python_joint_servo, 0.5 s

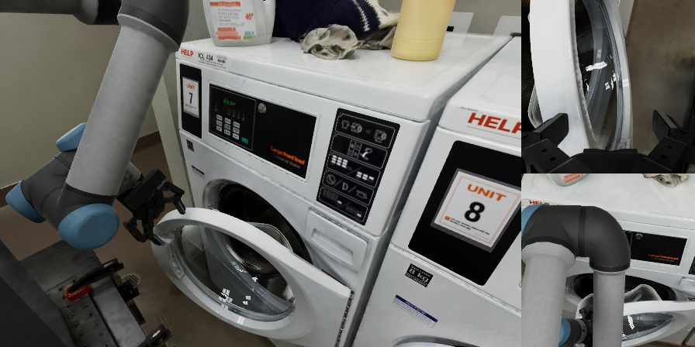R joints -174 6 123 -237 -111 82, 333 81 -354, 32 -32 -89, -94 -23 -26, 85. Camera 140 -415 140, 59 57 -57, 68 -73 -3
arm.servo_j([-3.041, 0.105, 2.154, -4.145, -1.932, 1.423])
arm.gripper.move(0.085)

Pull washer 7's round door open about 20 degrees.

arm.servo_j([-3.046, 0.110, 2.159, -4.148, -1.923, 1.416])
